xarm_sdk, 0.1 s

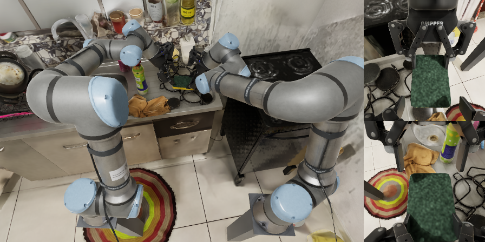R 575 -3 346, 5 53 -85, 99 -10 0, 65. L 582 66 377, -6 -54 -84, -99 11 0, 88. Camera -176 -10 1159, 54 3 -84, 4 -100 -2
right.set_servo_cartesian([575.4, -3.1, 346.2, -180.0, -32.0, 84.2])
right.set_gripper_position(635)
left.set_servo_cartesian([581.8, 66.0, 377.5, -179.8, -32.9, -96.2])
left.set_gripper_position(850)

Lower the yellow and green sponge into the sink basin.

right.set_servo_cartesian([575.6, -3.0, 346.1, -179.9, -32.1, 84.2])
right.set_gripper_position(252)
left.set_servo_cartesian([580.9, 58.2, 360.4, -179.8, -32.9, -96.2])
